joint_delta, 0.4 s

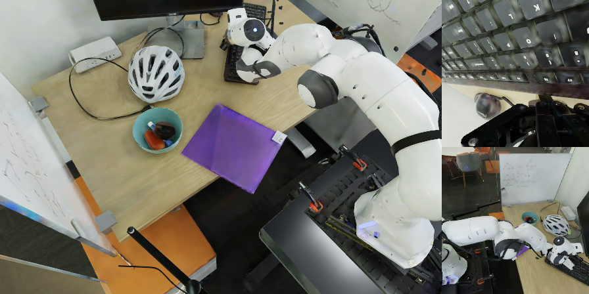R joints -6 83 -13 -54 -19 180 -4, 874 -179 22, 65 -25 -71, -14 88 -44, 1. Camera 121 510 987, 34 -30 -89, -65 -76 1

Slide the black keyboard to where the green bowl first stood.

R505514462504512516531499
